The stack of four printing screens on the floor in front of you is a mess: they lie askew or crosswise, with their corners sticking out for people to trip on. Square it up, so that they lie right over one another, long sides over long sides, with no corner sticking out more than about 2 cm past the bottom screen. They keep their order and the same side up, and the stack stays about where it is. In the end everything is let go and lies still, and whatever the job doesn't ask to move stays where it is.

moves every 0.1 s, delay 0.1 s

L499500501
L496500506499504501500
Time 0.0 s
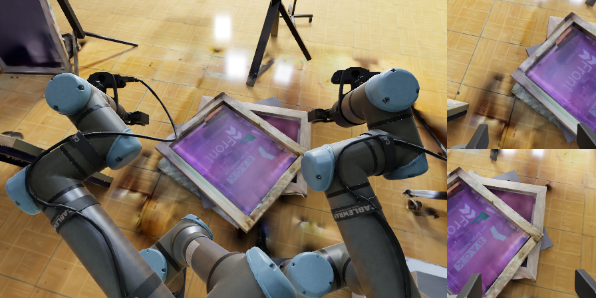C558 R573657372502587549600499498087 L427660374501588548600500499087

L492500513498508503500
L488501521497513505500
L485503528497516507500
L482506535496519508500
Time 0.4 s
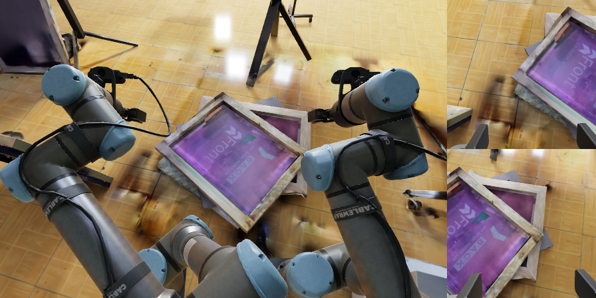C558 R573657372502587549600499498087 L423660380503589545599504485087

L479509543496522508500
L478514550495526509500
L478520557495529510500
L480528562494531511500
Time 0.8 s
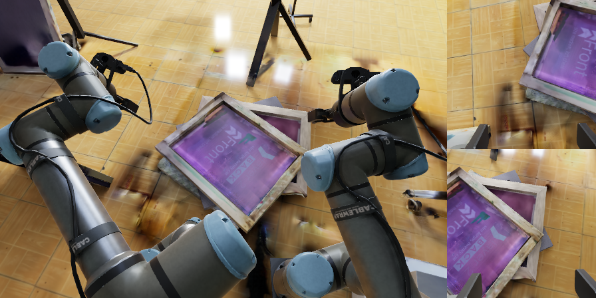C558 R573657372502587549600499498087 L416664395505592539591512460087

L482536567494533510500
L486545571493535510500
L490553574494536510500
L495562575494537510500
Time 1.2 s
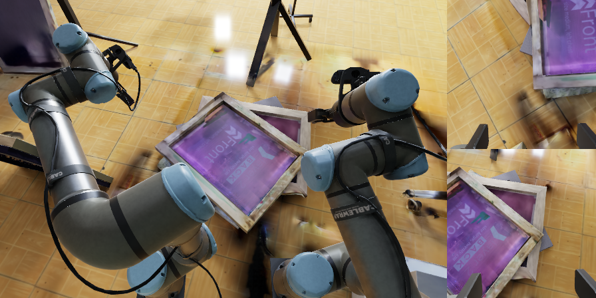C558 R573657372502587549600499498087 L410680423508596527559518421087

L500570574494537509500
L506577572494537509500
L512582567494537508500
L517586562494536508500
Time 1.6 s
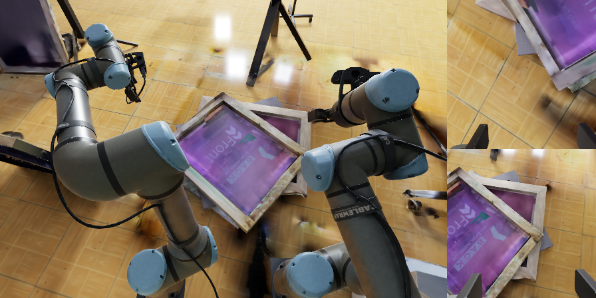C558 R573657372502587549600499498087 L411704446507598518520516403087

L520588555494535507500
L523589548495533506500
L524586541495531505500
L525581534495528504500
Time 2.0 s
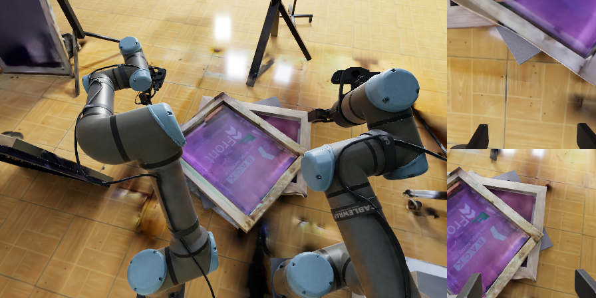C558 R573657372502587549600499498087 L418736465504600508476509403087

L524573527496524504500
L522564520497521503500
L519553514497517503500
L514540510498513502500
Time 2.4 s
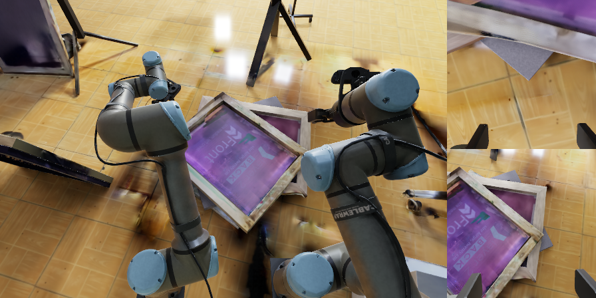C558 R573657372502587549600499498087 L426762475501600502448502415087

L509525506498508501500
L504511503500503500500
L501503501
hold
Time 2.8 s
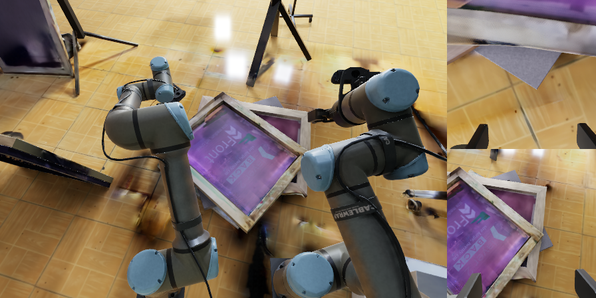C558 R573657372502587549600499498087 L429770477500600500440500420087

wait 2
R500501502
R501505507499498498500
R502512514497495496500
R504519522496492494500
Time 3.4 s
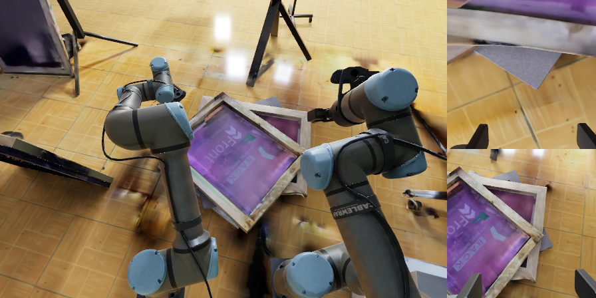C558 R573658373502587549600498500087 L429770477500600500440500420087

R505526529495490493500
R508532534494488492500
R511541538492486491500
R515548540491484491500
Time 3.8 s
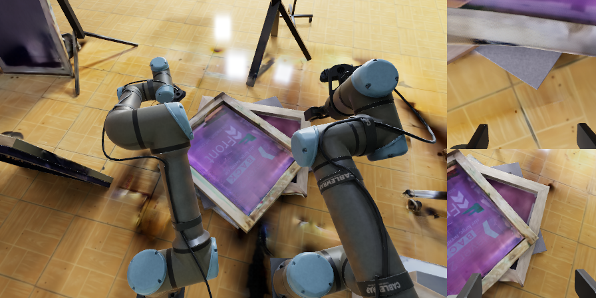C558 R575668384504590543598489514087 L429770477500600501440501420087

R519556541490483491500
R523563540489481491500
R527569537489480492500
R529574533488479493500
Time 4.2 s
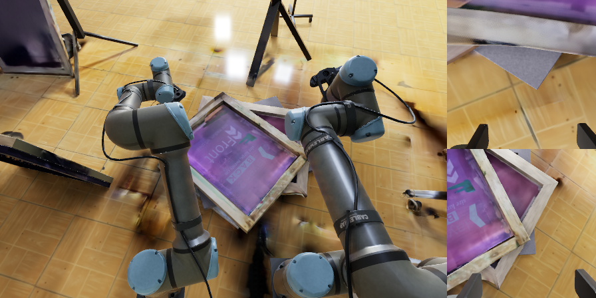C558 R582689398506594533591481537087 L429770477500600501440501420087

R532579528488479494500
R534583523488479495500
R536583517489479497500
R536584510489480498500
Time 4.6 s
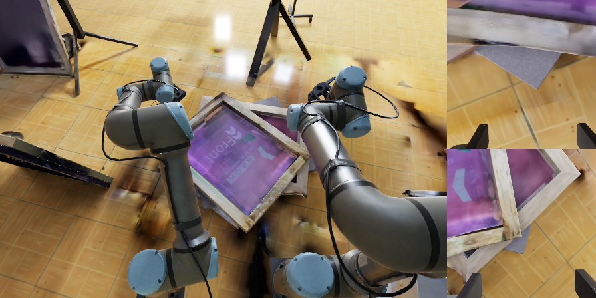C558 R594717408506598520576482562087 L429770477500600501440501420087

R534582503490480499500
R532578498490482500500
R529573493491483501500
R526566491492485502500
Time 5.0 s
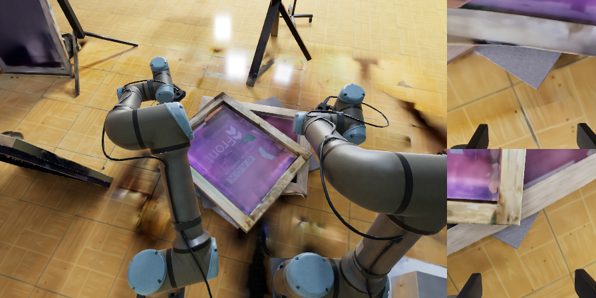C558 R606747409504600508558491581087 L429770477500600501440501420087

R522556491494487502500
R518546489495490502500
R513534492497492501500
R508521495498495501500
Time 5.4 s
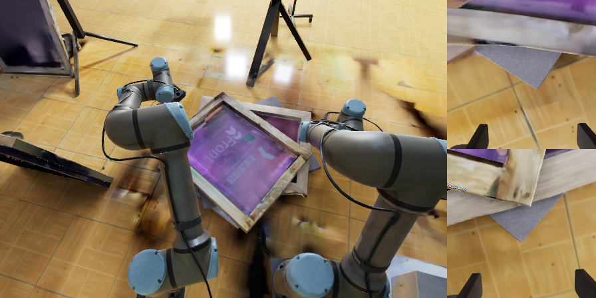C558 R614766406501600501545499589087 L429770477500600501440501420087

R503510497
R501502499
hold
hold
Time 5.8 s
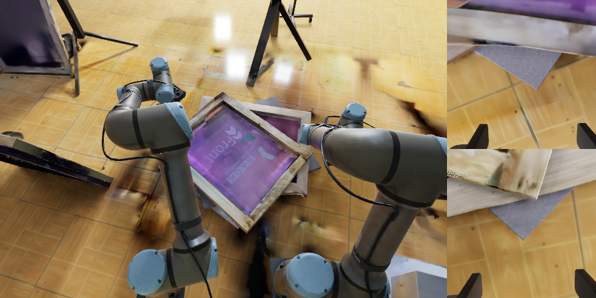C558 R615770405500600500542500591087 L429770477500600501440501420087

hold
R500506501500500500460 L500506499499500500460
R499512500500500500460 L500512499499500500460
R499517500500500500460 L501517498499500500460
R498517499500500500472 L501518499500500500472
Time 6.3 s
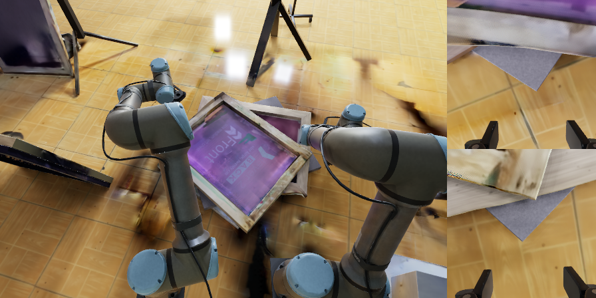C558 R615772405500600500542500591062 L429772477500600500440500420063

R498517500500500500487 L501519498500500500486
R498515499 L501517498
R499515499 L501517498
R499516499 L501518498
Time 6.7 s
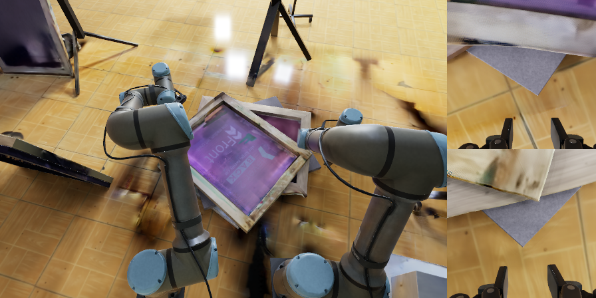C558 R615778405500600500542500591042 L429777476500600501441500420041

R499517499 L501520498
R498517499 L501520497
R498517499 L501520497
R498515499 L501517498
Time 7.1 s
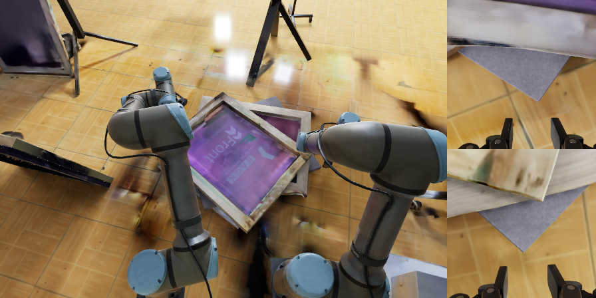C558 R615783405500600500542500591042 L429783476500600501441501420041

R499515499 L501517498
R498515499 L501517498
R498518499 L501519497
R498517499 L501519497
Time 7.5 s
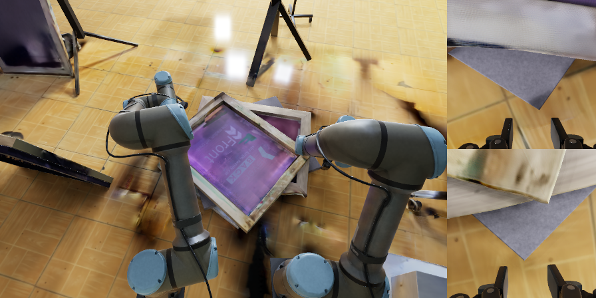C558 R614788405500600500542500591042 L429788475500600501441501420041

R499518499 L502520497
R499514499 L501517498499500500500
R496513500 L503516497
R494512502 L505514496
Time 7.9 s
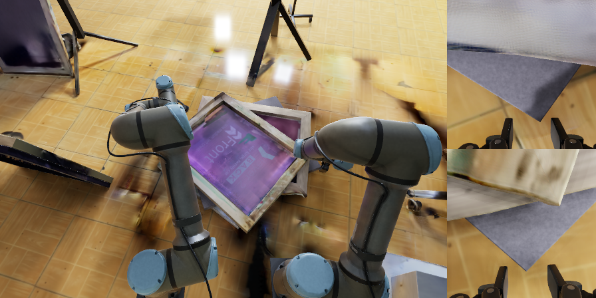C558 R614794405500600500542500591042 L430795475500600500441500420041

R491509503 L508509494
R489504504 L510506492
R492499508500499500500 L504502489499499500500
R496499511500497500500 L497499488500498500500
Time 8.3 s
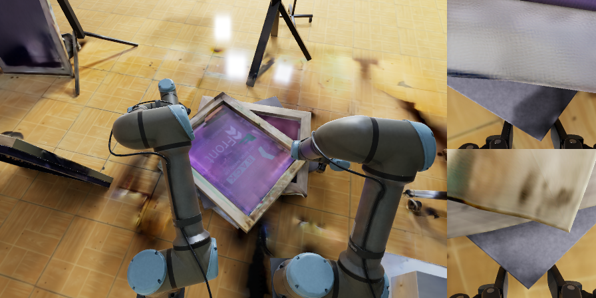C558 R611796407500600500542500591042 L432797472500600500441500419041

R500499513500496500500 L492499485500496500500
R499500511500496500500 L494500487500497500500
R499500511500496500500 L494500488499496500500
R499500511500496500500 L493500487499497500500
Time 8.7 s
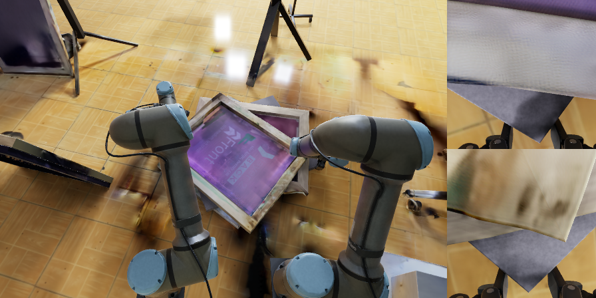C558 R611796411500600500538500593042 L430797468500600500444500417041

R499500513500496501500 L492499485500496500500
R499500513500496501500 L492499485500496500500
R499500509 L495500490
R499500508500497500500 L496500491499497500500
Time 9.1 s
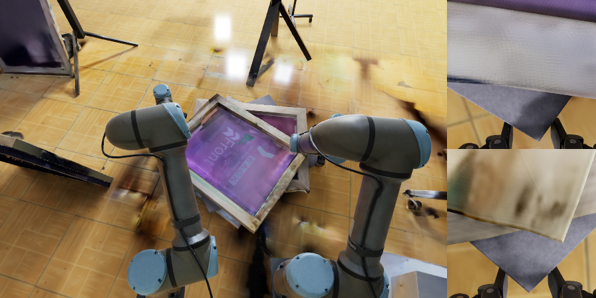C558 R611796414499600500534501594042 L427796463500600500448500415041

R498500509500497500500 L495500489500497500500
R498500513500496500500 L493500484500496500500
R498500514500496500500 L493500484500496500500
R497500514500495500500 L493500485499496500500
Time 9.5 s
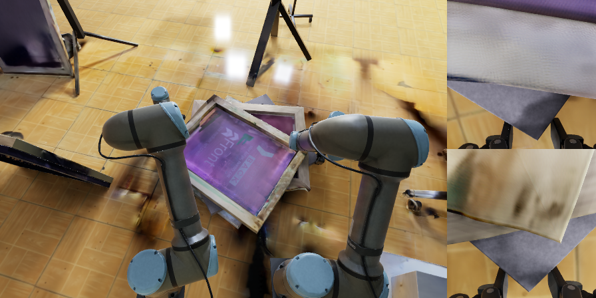C558 R611795418499600499530501595042 L425796459500600500452500412041

R497500514500495500500 L493500485499496500500
R497500513500495500500 L493500484500496500500
R497500513500496500500 L494500484500496500500
R498501508 L497500489
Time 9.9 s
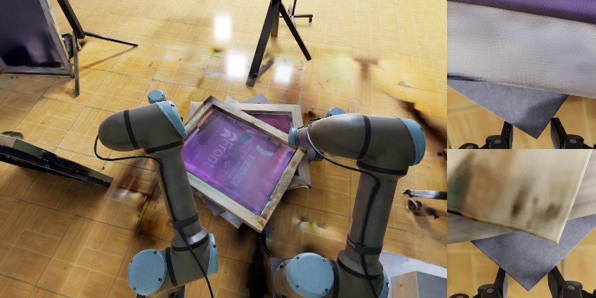C558 R610795422500600499525501597042 L422796454500600500456500410041

R497501509500497500500 L497500490500497500500
R497501511500496500500 L496500488500497500500
R496500514500495500500 L494500484500496500500
R496500514500496500500 L494500484499496500500
